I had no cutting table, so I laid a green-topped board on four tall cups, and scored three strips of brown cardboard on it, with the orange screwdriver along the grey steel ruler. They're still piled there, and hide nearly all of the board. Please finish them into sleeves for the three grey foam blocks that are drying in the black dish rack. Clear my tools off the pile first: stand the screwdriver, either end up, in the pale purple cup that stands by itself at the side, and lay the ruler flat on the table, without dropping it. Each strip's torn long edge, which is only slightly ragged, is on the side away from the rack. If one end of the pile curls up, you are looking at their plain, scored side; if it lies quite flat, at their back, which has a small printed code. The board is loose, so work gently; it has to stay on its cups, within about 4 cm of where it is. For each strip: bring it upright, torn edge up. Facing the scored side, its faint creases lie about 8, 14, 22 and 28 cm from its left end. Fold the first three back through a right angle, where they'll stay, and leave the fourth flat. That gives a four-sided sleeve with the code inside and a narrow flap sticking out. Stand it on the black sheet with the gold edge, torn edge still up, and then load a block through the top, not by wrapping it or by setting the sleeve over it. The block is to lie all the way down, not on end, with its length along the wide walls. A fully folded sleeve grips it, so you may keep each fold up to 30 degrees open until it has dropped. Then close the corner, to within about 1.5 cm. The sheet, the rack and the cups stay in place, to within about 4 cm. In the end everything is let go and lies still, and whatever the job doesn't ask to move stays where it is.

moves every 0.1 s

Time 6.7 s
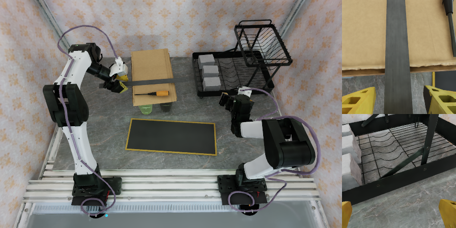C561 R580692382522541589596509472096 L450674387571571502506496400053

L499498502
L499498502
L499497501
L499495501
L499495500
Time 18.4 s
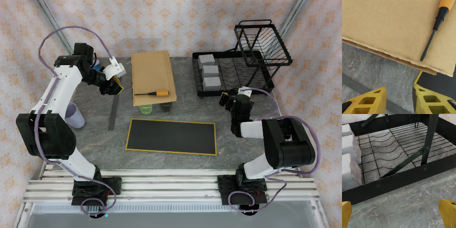C561 R580692382522541589596509472096 L449662375555579527543500410029

L531491487500530496500
L528491485499527496500
L525491485499524496500
L519489485499517495500
L516489486499515495500
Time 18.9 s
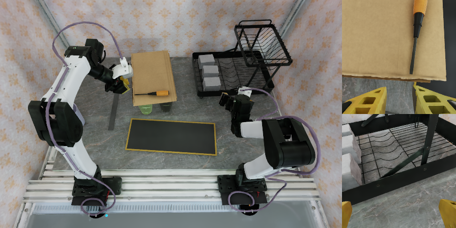C561 R580692382522541589596509472096 L455663374559580511518500402029

L516489486498514495500
L518489488498514495500
L519491488498514495500
L518491487497514495500
L514490488498511495500
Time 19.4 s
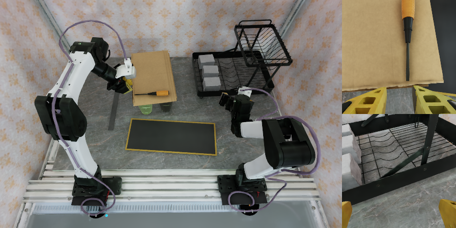C561 R580692382522541589596509472096 L459663374560580503505500400029

L511489488498507494500
L509489487497505494500
L509489488497504494500
L509489489497503495500
L509489490498503495500
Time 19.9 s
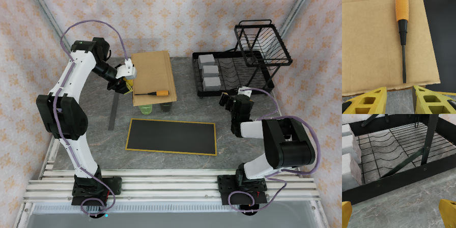C561 R580692382522541589596509472096 L460662373561579500501499400029

L508490492498502495500
L506493494499502496500
L503495496
L501497498
hold
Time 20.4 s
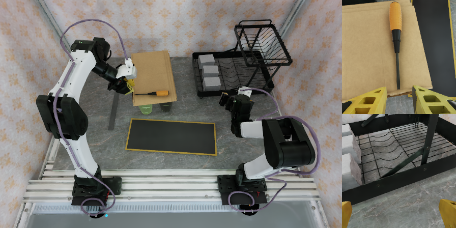C561 R580692382522541589596509472096 L461661371564577497499497400029

hold
hold
L511506502501498501500
L520511502
L525516503501497501500
L522514505502495501500
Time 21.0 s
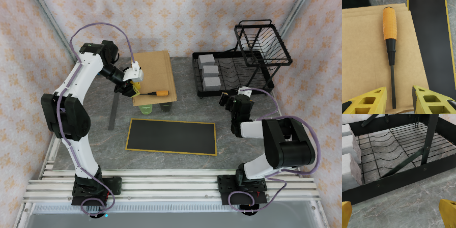C561 R580692382522541589596509472096 L468665369564577494497495400029

L515509509503493501500
L508503510505493501500
L502503509505494501500
L498504507505495501500
L497506506505496502500
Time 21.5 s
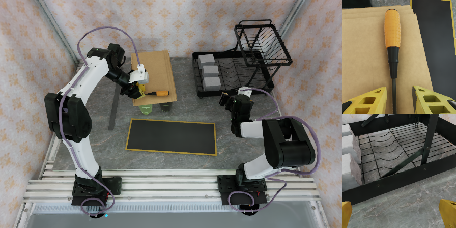C561 R580692382522541589596509472096 L472668370565576495500494400029

L497506506505497502500
L497506506505497502500
L497506506505497502500
L497505505504497502500
L497502505504497502500
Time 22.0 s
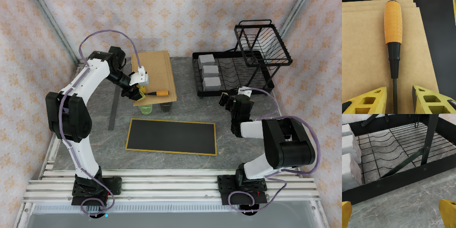C561 R580692382522541588596509472096 L472672370565576495500494400029

L497499505505497502500
L496499504504497502500
L496500503504497502500
L497498503504498502500
L498498503503498501500
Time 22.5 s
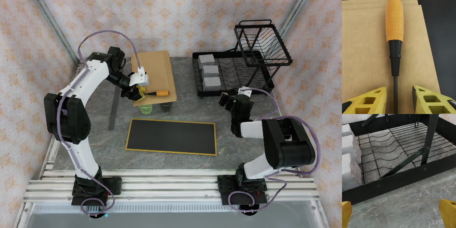C561 R580692382522541588596509472096 L471671371564577499502497400029

L499499503
hold
hold
hold
hold
hold
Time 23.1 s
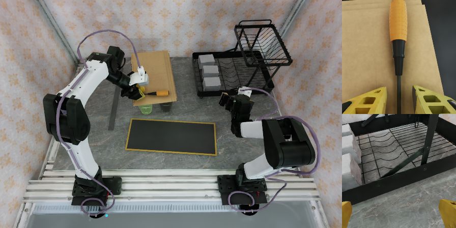C561 R580692382522541588596509472096 L471671371563577500503498400029

L500500499499500500471
L500501499499500500471
L500501500499500500490
hold
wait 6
L500489500
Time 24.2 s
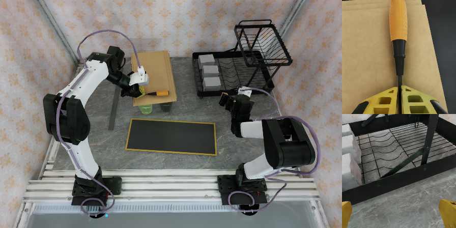C561 R580692382522541588596509472096 L471671371563577500503498400004

L500478500
L494472500500500503496
L488473498500500505496
L475485495498500512496
L466495493497500517496
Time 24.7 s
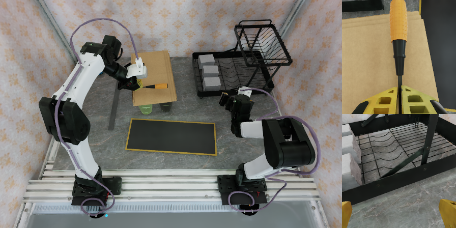C561 R580692382522541588596509472096 L469659373560580505503504400004

L457500495498499521496
L452504495499499522496
L451505495500500523496
L451503496501500523496
L451499496503501524496
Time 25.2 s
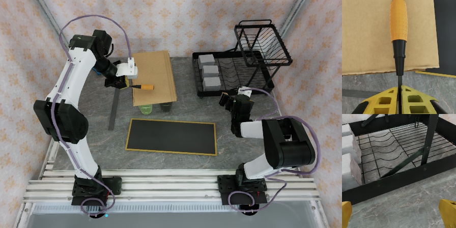C561 R580692382522541588596509472096 L454658373539592510505508400004

L451496497504501524496
L451494496505500524496
L450490496506500524496
L449487495507500524496
L448483494508500524496
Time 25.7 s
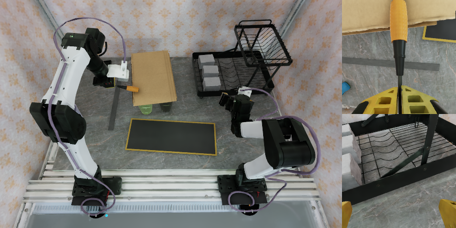C561 R580692382522541588596509472096 L439658374514598516503515401004

L448483494507500524496
L448484494506499525496
L449487494504499525496
L448489495503499526496
L450489495501499524496
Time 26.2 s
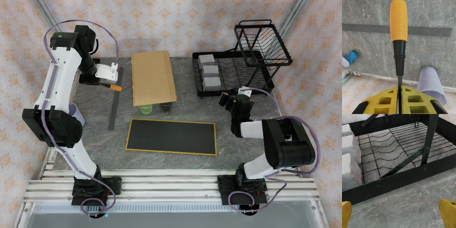C561 R580692382522541588596509472096 L423654373489597522500522403004

L455489496500500522496
L460489496499500520496
L471490497500501515496
L474490497500501513496
L476490497500500512496
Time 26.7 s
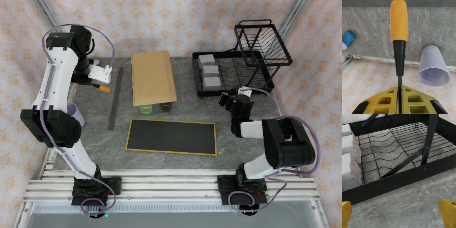C561 R580692382522541588596509472096 L414652373474594521497521402004

L476490498500500512496
L478490498500500511496
L479490498500500511496
L479490498500500510496
L479490499500500510496
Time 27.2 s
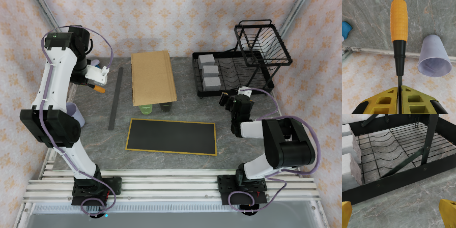C561 R580692382522541588596509472096 L410651373467592521496520402004

L481491499500500509496
L484492499500500508496
L487492500500500507496
L488493500500500506496
L489493500500500505496
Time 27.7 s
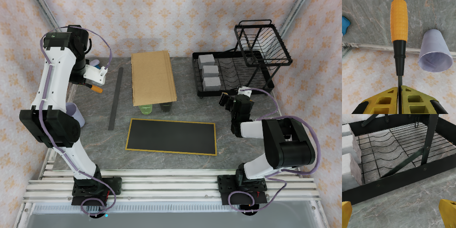C561 R580692382522541588596509472096 L408650373464591521495520402004

L490494500500500505496
L491495499500500504496
L494498499499500503496
L497499499
hold
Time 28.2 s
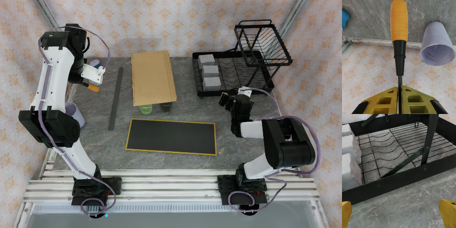C561 R580692382522541588596509472096 L405649373460589522494521402004

hold
L501502499
L501502499
L501502500
L501502500
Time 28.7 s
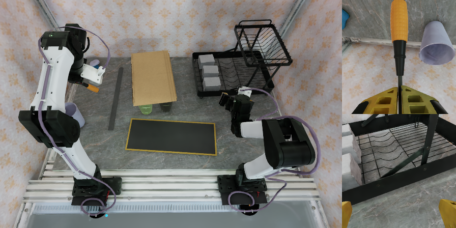C561 R580692382522541588596509472096 L405649373460589521494520402004

L501502500
L501502501
L501502501
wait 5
R496491489 L494499496499500502496
R492482477 L487497491497500505496
R491475468 L481496488496499508496
R485477464500500497500 L473494482494499511496
R483487463498500493500 L469493478492499513496
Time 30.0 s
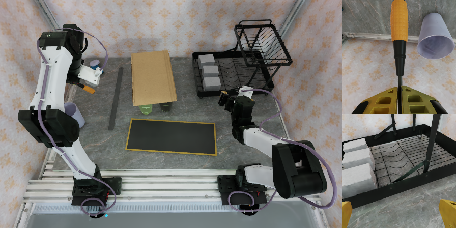C561 R574680375518535592597511477096 L400649371455587518494517402004

R490503470494501493500 L476494480493500511496
R489508475496500487500 L475492478493500512496
R486508479498499481500 L473489476493500513496
R476506478501495476493 L468487472492500515496
R474496481506494474493 L465483470493499516496
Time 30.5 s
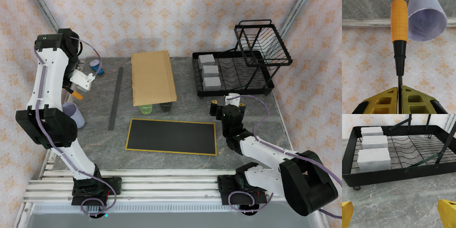C561 R562682366514535592599493487091 L391649366444582508494506400004

R477488485510495474493 L467484471493500516496
R477485487511496474500 L468485474493500517496
R476487488511496474500 L476497481496500513496
R476488488511496474500 L483506488499501510496
R477488488511496475494 L489516493502501507496
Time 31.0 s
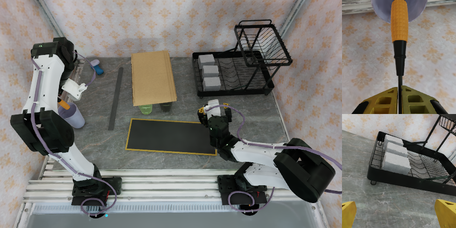C561 R547680361508522597593463501085 L382652358434575499495494400004

R476486487511495476494 L492519497504501505496
R475485487512495476494 L493520500506501505496
R474486487511495476500 L494520502506500504496
R474488487511495476500 L494521502507500504496
R474486487511494476500 L494521502507500504496
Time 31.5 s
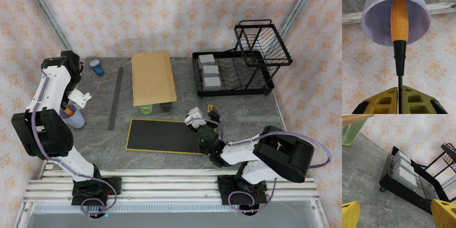C561 R532679356499511599576435508078 L382665357434575498494493400004

R472484488511494477494 L495522501507500504496
R470483488511494478494 L495521502507500504496
R467482489511493479494 L494521503507500504496
R465482489511493479500 L494522503507500504496
R465483489510492478500 L495515503506500504496
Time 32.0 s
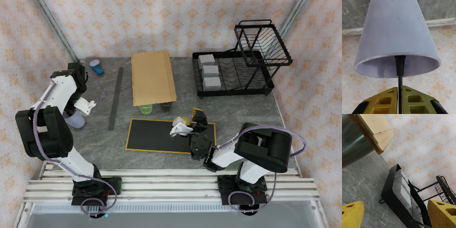C561 R519676351487503599551415510070 L382678357434575499494494400004

R464485489510492478500 L495509503506500504496
R464487488509492477494 L494504503505500504496
R463489488509491476494 L495505501504500504496
R462490487509491476494 L495505499503500504496
R461493488509490475500 L495507498502500504496
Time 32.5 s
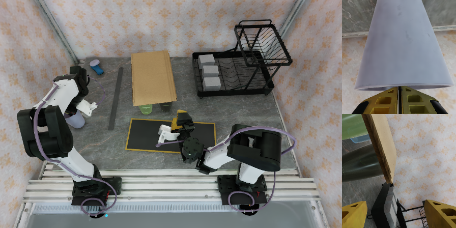C561 R505672346475499597525403505063 L382682358433575502494497400004

R461497492508489474500 L495503498502500504496
R462499495507489474500 L496501498502500503496
R466503505505491480500 L496498499501500503496
R470508510503493485500 L496498498501500503496
R477511511501495489500 L496498497501500503496
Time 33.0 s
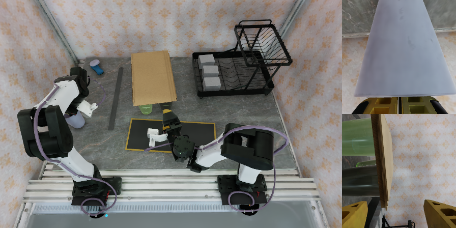C561 R493671346466498594505400500062 L382683358433574502494498400004

R484510513500497493500 L496498497501500503496
R488507513500498495500 L496498497
R489506513500498497500 L497496498
R490506511500498497500 L498495499
R490506511500498497500 L499495500
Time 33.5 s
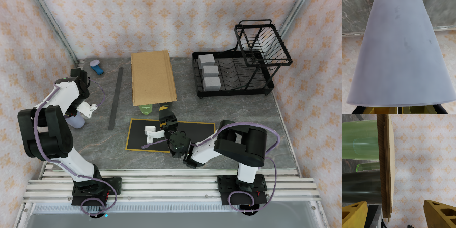C561 R490672351466499594501400499062 L381683358431573502494498400004

R490505510500498497500 L500496500
R491505511500498498500
R492504509499498498500
R493504506499498498500
R494503504
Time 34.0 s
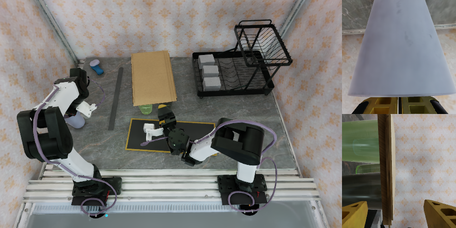C561 R489673353465499594501400499062 L381683358431572503494499400004

R494504503
R495503503
R495503503
R496503502
R498504501
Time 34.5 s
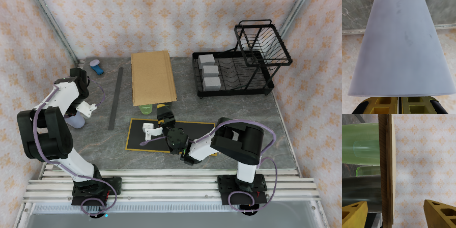C561 R488673354464500593500400500062 L381683358431572503494499400004

R499503501
hold
hold
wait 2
R498501506 L500501500499500500514
R496502512 L500500500500500500508
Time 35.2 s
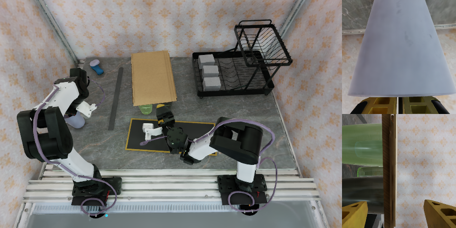C561 R487674355464501593499400500062 L381683358431572503494499400010

R494503517 L500500500500500500516
R494503518 L500500500500500500508
R494502513 L500501500499500500517
R494501509 L500500500500500500512
R495501506 L507489499500500500511
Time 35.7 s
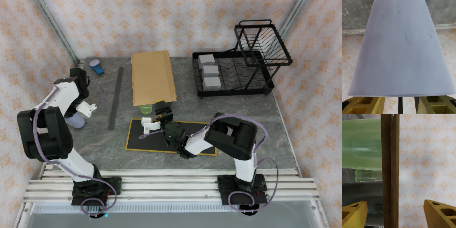C561 R486675361465500594499400500062 L381683358431572503494499400034

R496501505 L512479499500500500505
R497501503 L512477499
R498501502 L514472500
R498501502 L513474497
R499501502 L512476496
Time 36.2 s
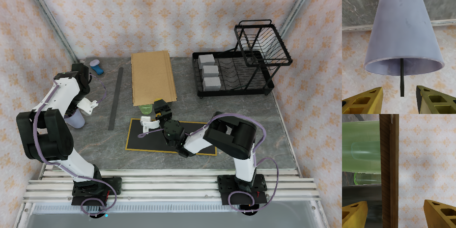C561 R485675363464500593499400500062 L385676358431573504494499400037

R499501502 L511479496
L509482496
R499500501 L508484496
L507484497
R500500502 L507485497
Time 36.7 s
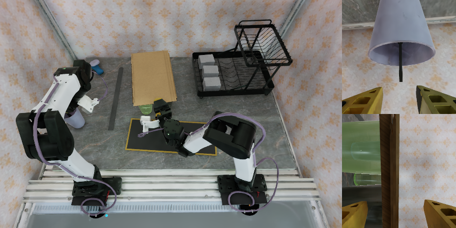C561 R484675363464500593499400500062 L387671358431573503494498400037

L507485498
L507486498
L505488498
L504491498
L503493498
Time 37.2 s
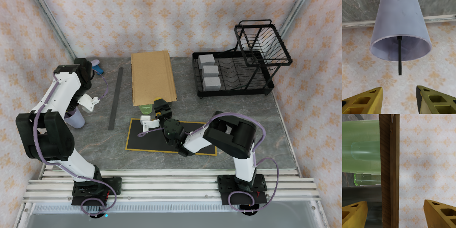C561 R485675364464501593499400500062 L388669357431573502494498400037

L503493499
L503493499
L502493500
L502494500
L501496500
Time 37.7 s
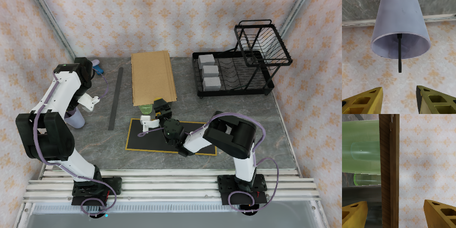C561 R484675364464501593499400500062 L389668357431572503495498400037

L501498499
hold
hold
hold
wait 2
R499500500500500500495
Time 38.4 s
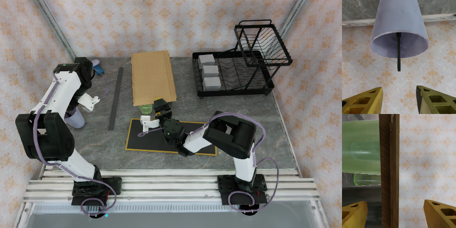C561 R484675364464501593499400500061 L389667357431572502495498400037

R499500500500500500495
R500500500500500500492
R500501500500500500492
R500501500500500500492
R500501500500500500492
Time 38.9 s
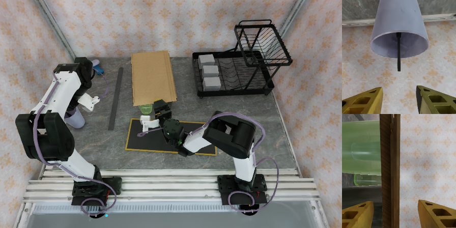C561 R484675364464501593499400500048 L389667357431572502495498400037

R500500500500500500492
R500499500500500500492
R500499500500500500492
R500499500500500500492
R500499500500500500492
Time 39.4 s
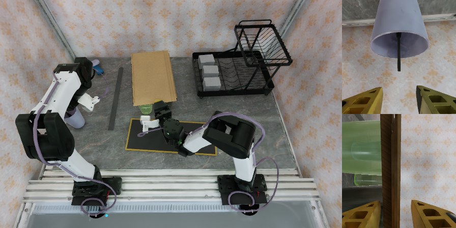C561 R484675364464501593499400500033 L389667357431572502495498400037

R500499500500500500492
R500499500500500500492
R500499500500500500492
R500499500501500500492
R500499500501500500492
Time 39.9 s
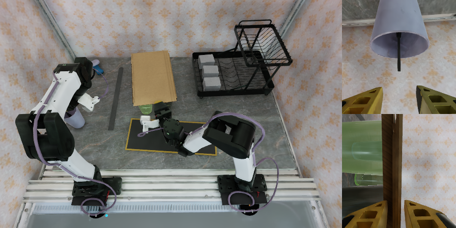C561 R484675364464501593499400501018 L389667357431572502495498400037

R500498500501500500492
R500498500501500500493
R500498500501500500494
R500499500501500500495
R501500499500500500495
